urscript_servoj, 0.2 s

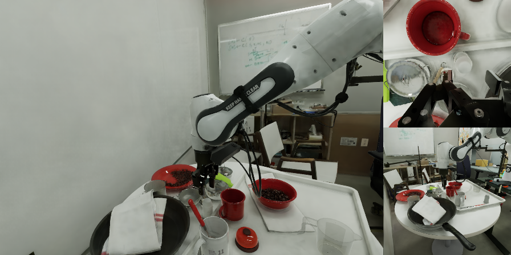R joints 0 57 -1 -71 1 127 6, 749 -7 117, 0 1 -100, 12 99 1, 55. Camera 456 480 497, 56 -79 -24, -83 -56 -7
servoj([-0.0027, 0.9867, -0.0147, -1.2477, 0.0234, 2.2243, 0.1097])
rq_move(89)

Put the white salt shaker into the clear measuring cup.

servoj([-0.0011, 1.0104, -0.0164, -1.2370, 0.0221, 2.2397, 0.1054])
rq_move(88)
